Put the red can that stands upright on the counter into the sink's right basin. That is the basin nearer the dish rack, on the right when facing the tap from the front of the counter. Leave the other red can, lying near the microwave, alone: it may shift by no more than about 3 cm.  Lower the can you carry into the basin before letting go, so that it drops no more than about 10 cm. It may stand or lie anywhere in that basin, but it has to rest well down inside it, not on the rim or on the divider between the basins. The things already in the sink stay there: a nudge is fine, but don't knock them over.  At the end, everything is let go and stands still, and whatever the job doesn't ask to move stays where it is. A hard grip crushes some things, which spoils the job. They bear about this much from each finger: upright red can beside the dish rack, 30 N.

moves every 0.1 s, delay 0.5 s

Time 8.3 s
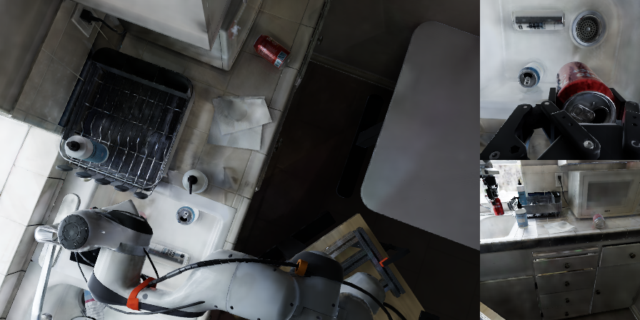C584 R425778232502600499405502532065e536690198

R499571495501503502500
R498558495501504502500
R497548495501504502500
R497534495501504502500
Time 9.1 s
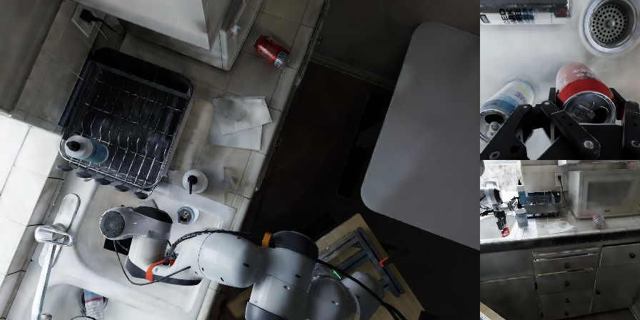C584 R427826232502600499405502532065e526701206

R496501497501504502500
R497501497501504502500
R497501497501503502500
R498501497501503502500
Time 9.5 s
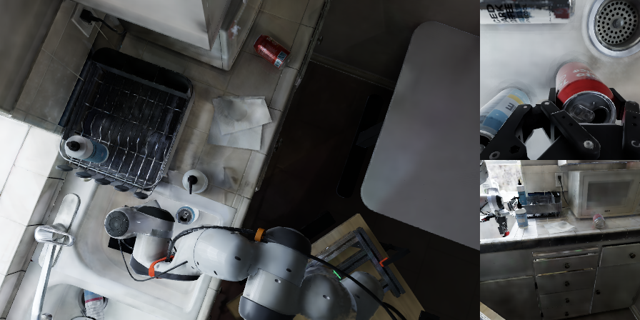C584 R427832232502600499405503532065e523704208

R500501497
R502501498
R503501499
R503500500
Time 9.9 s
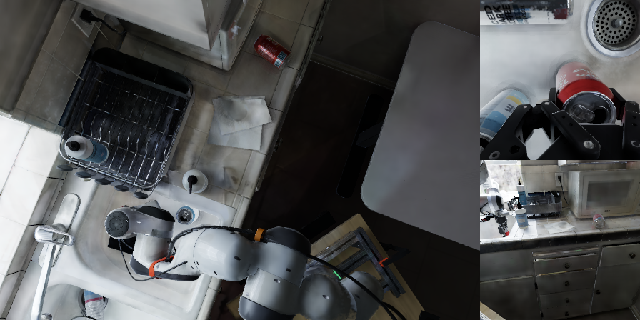C584 R426832232501600499406501533065e523704208

R502499500
R502498500
R502498500
R502498500
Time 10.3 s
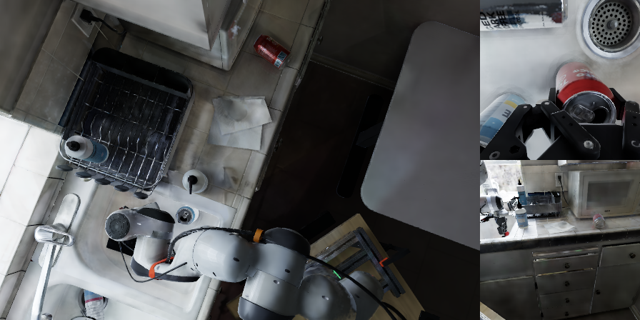C584 R425833231500600500406500535065e523704207

R501498500
R501498500
hold
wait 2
R500499501500500500522
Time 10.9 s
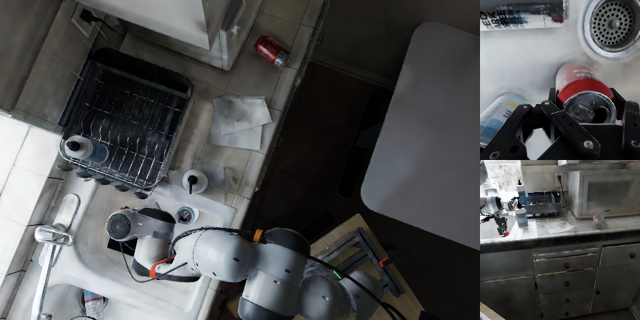C584 R426833231500600500406500535065e523704207

R500498501500500500522
R500497500500500500519
R500497500500500500510
R500487500
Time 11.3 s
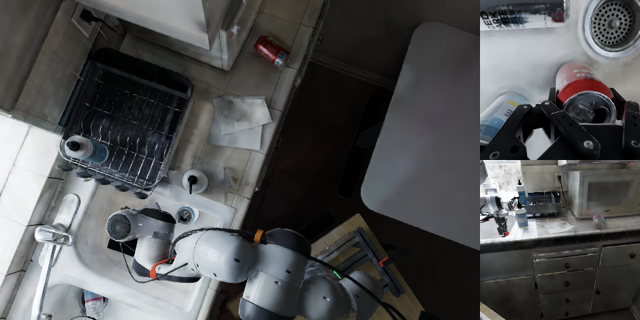C584 R426833231500600500406500535065e523704207

R501478499
R501458499
R503441497
R503425495
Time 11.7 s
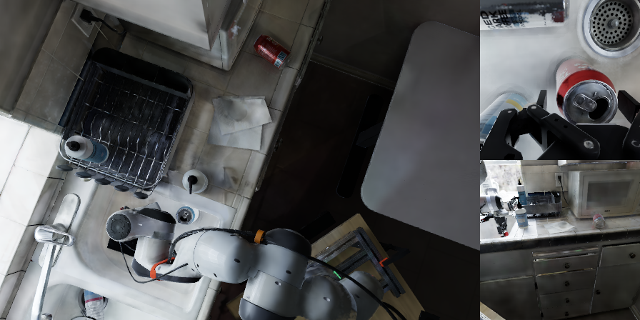C584 R426832231500600500406500535087e524703207

R503415493497499498500
R502414493496498499500
R501418493495498499500
R500434493495498499500
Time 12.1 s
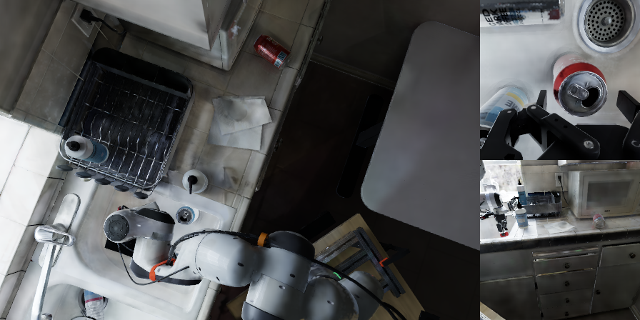C584 R425824233499600503406498535087e527699204

R498449493495497499500
R497471493494497499500
R495488493494497499500
R495498494494497499500
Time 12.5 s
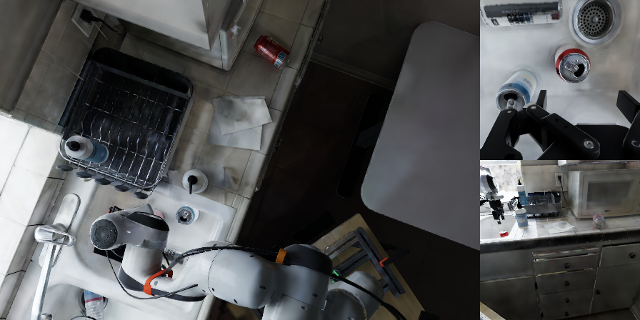C584 R426798233500600505407498537087e534692198

R495501494494497500500
R494501494494497500500
R494501494494497500500
R494501495495497500500
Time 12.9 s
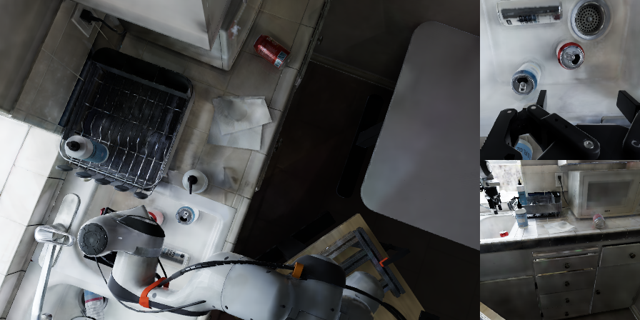C584 R427785233500600506407498537087e538688195

R494501497496498500500
R495501499
R497500500
hold
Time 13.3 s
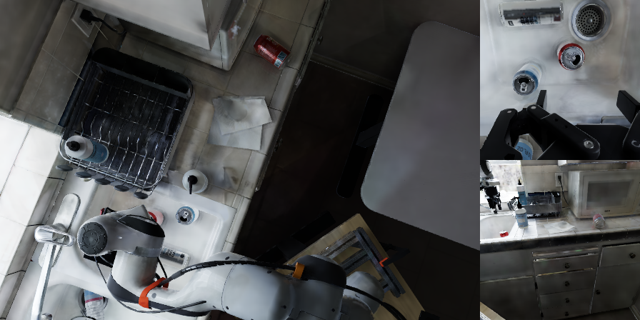C584 R427785232500600503407499536087e538688195

hold
hold
hold
hold
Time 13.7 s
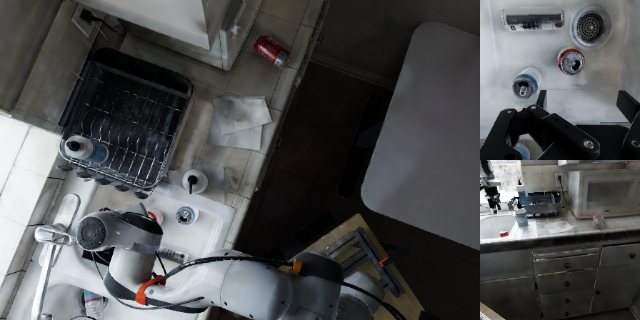C584 R426785232500600500406500534087e537689196

hold
hold
hold
hold
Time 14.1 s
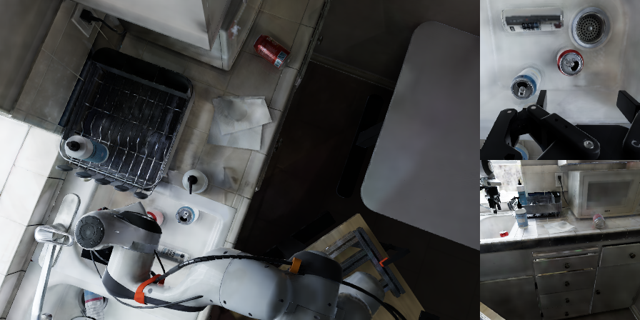C584 R425785231500600500406500534087e537689197

hold
hold
hold
hold
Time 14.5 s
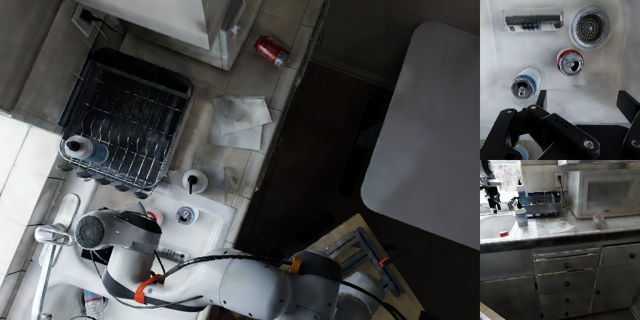C584 R425785231500600500406500534087e537689197

hold
hold
hold
hold
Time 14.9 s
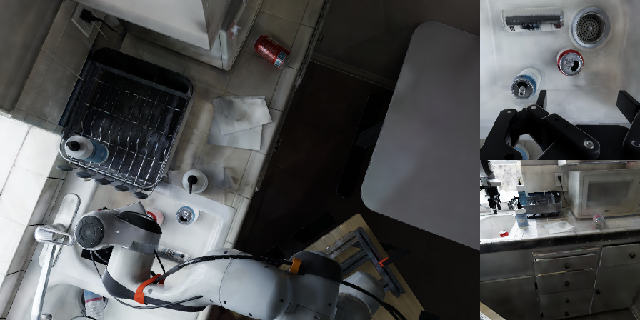C584 R425785231500600500406500534087e537689197

done
